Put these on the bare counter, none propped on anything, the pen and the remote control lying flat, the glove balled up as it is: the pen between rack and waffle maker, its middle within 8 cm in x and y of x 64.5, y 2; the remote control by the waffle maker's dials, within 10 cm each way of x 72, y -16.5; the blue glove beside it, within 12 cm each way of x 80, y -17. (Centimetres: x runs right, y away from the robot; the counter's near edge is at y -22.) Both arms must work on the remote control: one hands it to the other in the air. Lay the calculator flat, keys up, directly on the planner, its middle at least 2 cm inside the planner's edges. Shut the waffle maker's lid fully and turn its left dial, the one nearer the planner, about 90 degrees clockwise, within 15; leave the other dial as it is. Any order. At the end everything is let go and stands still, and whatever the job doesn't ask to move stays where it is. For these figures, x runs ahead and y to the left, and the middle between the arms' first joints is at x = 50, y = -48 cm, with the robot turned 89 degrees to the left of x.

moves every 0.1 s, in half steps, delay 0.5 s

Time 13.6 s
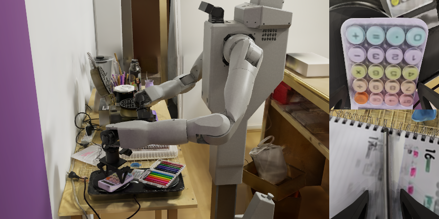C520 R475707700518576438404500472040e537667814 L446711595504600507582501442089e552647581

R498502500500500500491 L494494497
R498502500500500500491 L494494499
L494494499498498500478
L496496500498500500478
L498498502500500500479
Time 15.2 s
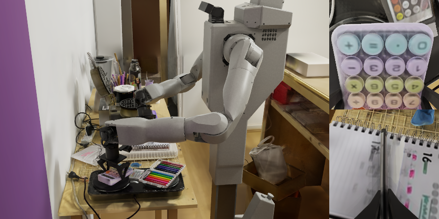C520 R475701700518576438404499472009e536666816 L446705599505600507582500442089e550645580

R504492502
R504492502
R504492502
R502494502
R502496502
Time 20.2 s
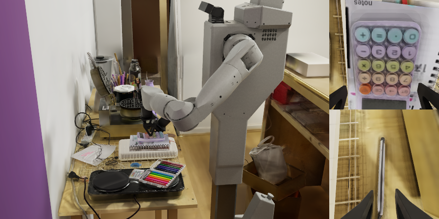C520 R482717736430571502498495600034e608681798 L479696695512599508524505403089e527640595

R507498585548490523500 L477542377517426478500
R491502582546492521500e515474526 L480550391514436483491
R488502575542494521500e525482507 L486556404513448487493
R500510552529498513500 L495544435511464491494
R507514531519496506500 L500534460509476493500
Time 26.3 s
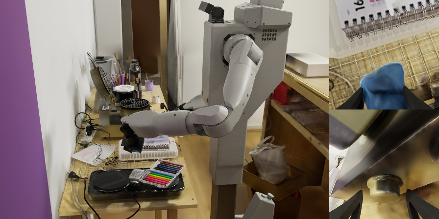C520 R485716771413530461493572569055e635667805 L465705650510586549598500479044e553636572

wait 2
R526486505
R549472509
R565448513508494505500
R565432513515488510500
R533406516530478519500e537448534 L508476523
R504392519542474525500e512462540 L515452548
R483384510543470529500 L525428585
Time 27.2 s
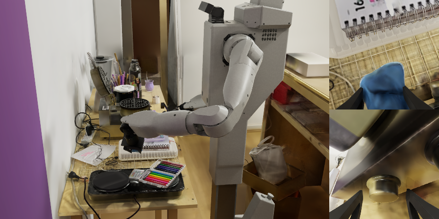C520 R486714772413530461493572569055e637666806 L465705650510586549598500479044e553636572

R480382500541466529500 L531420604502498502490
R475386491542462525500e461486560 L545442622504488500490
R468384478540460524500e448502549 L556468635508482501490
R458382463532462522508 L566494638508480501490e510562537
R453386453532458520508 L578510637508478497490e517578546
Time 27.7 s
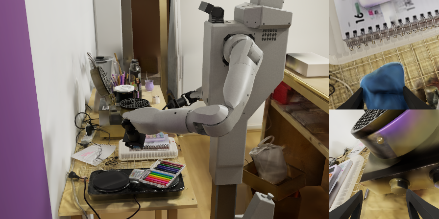C520 R494691777415526454471549582055e644654815 L468698657510587549598500481044e553636573

R451394454531458515508e383506574 L579512641510476497490
R453400453529460515500e376508565 L577506641510478497490
R458414461521470512500e396508547 L573504641510478499490
R469434470515478512500e417498541 L569506642510478499490
R483466486507490507500 L571516646510480497490
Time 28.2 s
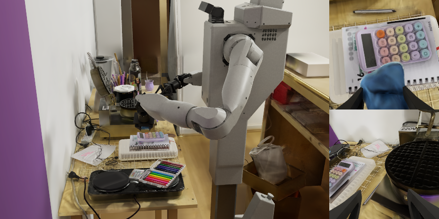C520 R486665773428529437439517578062e632651830 L478688686498585553600503499044e552644578

R496492496 L559518645506476499490e377454539
R502502498 L532524654501468506490e373480577
L547544680500468502490e388518621
L559570701498474498490e410552659
Re501514488 L554592707494476495490e432572684
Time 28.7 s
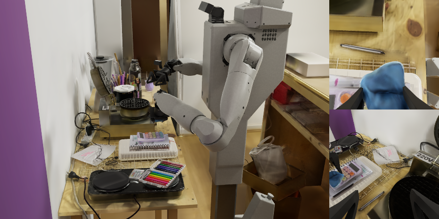C520 R478648766440533427423500563065e612651841 L497691718493580560599497515044e552658592

Re502516486 L536604705492478497490e446576697
L530614708492482497490e458572707
L526622704492484497490e463564707
L527630700492486497490e472554706
L524624672494490497490e477540677
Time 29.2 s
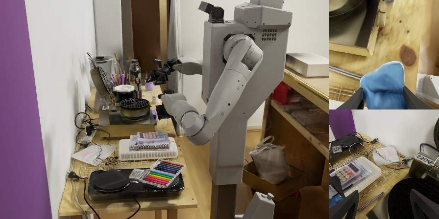C520 R479649766441534427422500563065e611651842 L499697740481579558595500531044e539659604

L519616641496492500490e482528647
L513598604496494500490e486516611
Re501512490 L509576567e492510574
Re501510490 L503534530500500500520
L497502508502500502520
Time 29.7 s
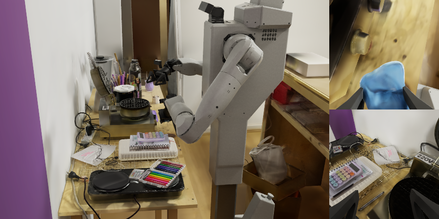C520 R479649766440534427423501564065e612653840 L500713765478581554592499539044e533667628

L492502497500500502516
L496502498
hold
hold
hold
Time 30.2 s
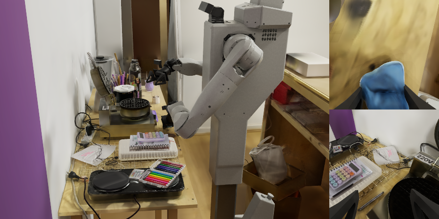C520 R479649766440534427423500563065e612654839 L504727780478582553591499540054e531670644

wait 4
L505470490
L508440481
L517414458504500502500
L523410440508502503500
L530428405512502503500e499462381
L527444378513500505500e508450356
R496508465502492498500 L525448360513500507500e524444338
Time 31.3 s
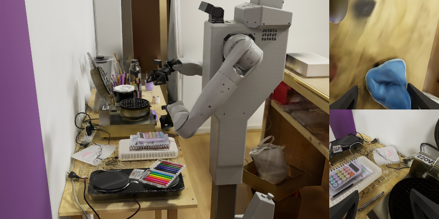C520 R479649766440534427423500563065e612654839 L503723778477582552591500541062e531669640

R491516431504484498500 L529444348515500508500e549442326
R485514412506480499500e418510515 L538444337515502508500e570434316
R481502438506486503500e426510510 L532460373511502505500e563450360
R478502439506488503500 L534460355511500505500e581438346
R482508442506488501500 L526470390508500503500e569454385
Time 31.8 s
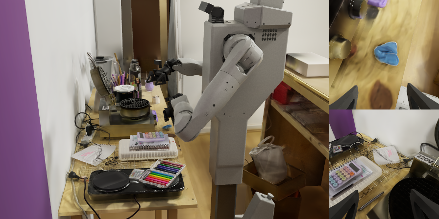C520 R479650763442534426422501562065e609654840 L508706760474576559591500540062e532663620

R479516411508482499500 L530472370506500503500e588440373
R472518388508478501500 L534474353506498503500e607426363
R471534356510476499500e358548452 L536478335506498501505e628408355
R468546332512476497500e345560427 L538478315506498501505e651388349
R465560307517478496500e336572400 L540478297e671366348
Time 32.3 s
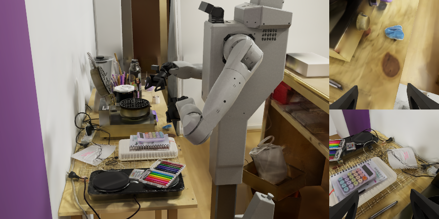C520 R479655743455538419413502549065e594657841 L512699738471570565592501540062e542654595

R463572283519478494500e327580373 L544478277504498502500e689342349
R463586263523480494500e325584350 L550476258504498502500e707316353
R463598245525484495500e323584328 L554474240e722292363
R463608228529486495500e328582306 L557472231504500502505e727274376
R466616217531488495500e334578289 L563470219504500502505e729260392
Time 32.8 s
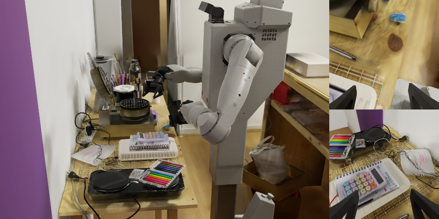C520 R476660726464543417408501540065e577662836 L516696716470567568592500540066e558643575

R471620211531490495500e343568278 L561470235e715268411
R475620210530490497500e356558271 L561470249e697278427
R482618216526490497500e372546273 L555472287e669306444
R489616227524488499500e389532279 L549474322e639338459
R498616240522486500500e404522290 L541476360e612370472
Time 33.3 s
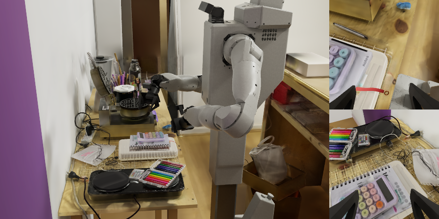C520 R472674701471551419407503536065e561672819 L518695694469565569591499542069e576627561

R505616251518486500500e419512298 L535482397e582402483
R511608272514484502500e434504314 L527488435e553436490
R512600292510484501500e446496329 L515496469e526470497
R512578336508488503500e458492365 L504498500
R507556378506492503500e471490396 L505498511
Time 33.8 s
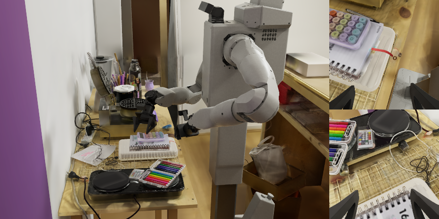C520 R469692666476561425405503532065e545680792 L522692671468564570591500541070e592610553

R501522436e484494444 L505498509
R492498483 L505498507
R483502510 L505498507
R487506511 L504498504
R493506507 L502500504
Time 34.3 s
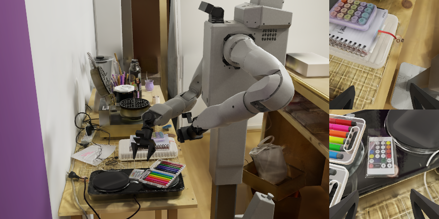C520 R472710634483567428403501524065e537681768 L525691661468565569591501542070e601599551

R496502504
hold
hold
hold
R494510485
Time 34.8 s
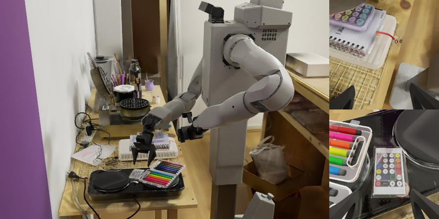C520 R472711628483567428403500523065e535680761 L525691662468565569591501541070e601599551

R485518470
R488524466
R498514466
R504516480
R503522492
R502516498
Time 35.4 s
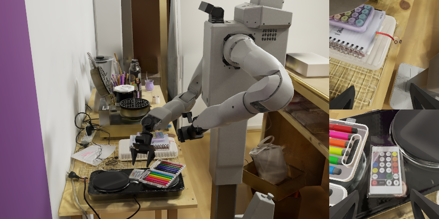C520 R470713628482568429403500524065e535680760 L526691662468565569591500541070e601600551

R502508498
R502506498500500500468
R502504500500500500468
R502504500502500498481
R502504500502500498487
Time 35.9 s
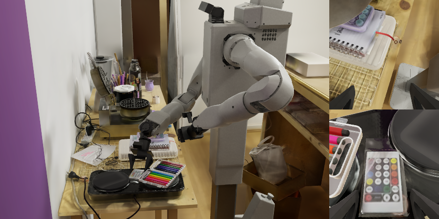C520 R468717623482566427403500524065e534680755 L526691662468565569591500541070e601600551

R502504500502500498487
R502506502500500500487
R502504502
R502504500
R502504500
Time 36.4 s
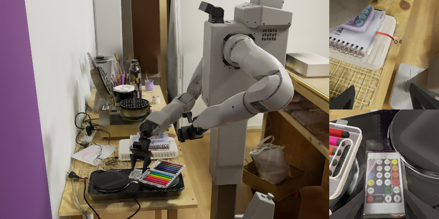C520 R468717623482566427403500523047e534680756 L526691662469565569591500541070e601600551

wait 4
R498502518
R494500534
R492490551
R487482561
R488446569
R488410571
R499394586
R505400601
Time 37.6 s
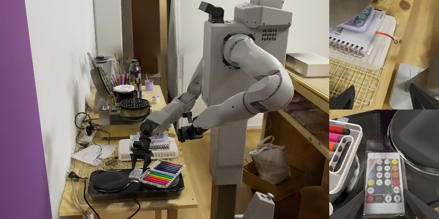C520 R469717626483566427403500523047e534680760 L526691662469565569591500541070e601600551

R515420620 L479492510500504500500
R524440629 L457484522500506500500
R534448628500494500490 L438476532500508502500
R541446627500488500490e509452640 L434476531500508504500
R553450626498472500490e493426654 L438478532500510502500
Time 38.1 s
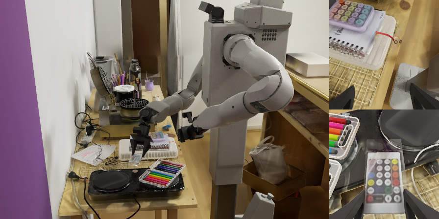C520 R467701646482567428403500524047e534678778 L526691662469565569591500541070e599601551

R562452635498458502490e486402663 L438480532498508500500
R573460629498442504490e479390657 L434478531498508500500
R585468626500430502490e478386645 L436476531500508502500
R577474609500436502490e482400615 L436478529500508502500
R559476591500446504490e487420587 L438478530498508500500
